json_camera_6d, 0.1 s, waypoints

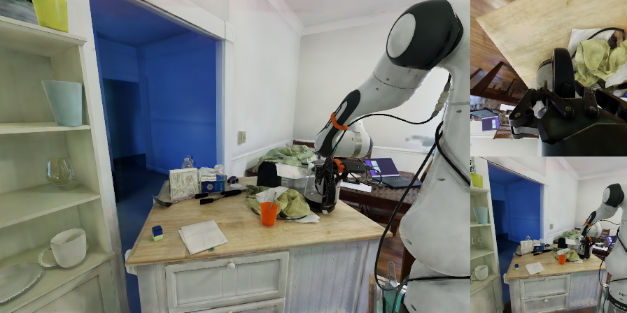R 431 126 926, 2 82 57, -99 -5 11, 67. Camera 479, 2 -98 -22
{"arm": {"position": [0.431, 0.126, 0.926], "rotation": [-0.114, 0.569, -0.815, -0.993, -0.046, 0.107], "gripper": 0.067}}

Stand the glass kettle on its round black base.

{"arm": {"position": [0.431, 0.127, 0.926], "rotation": [-0.106, 0.575, -0.811, -0.994, -0.043, 0.099], "gripper": 0.066}}
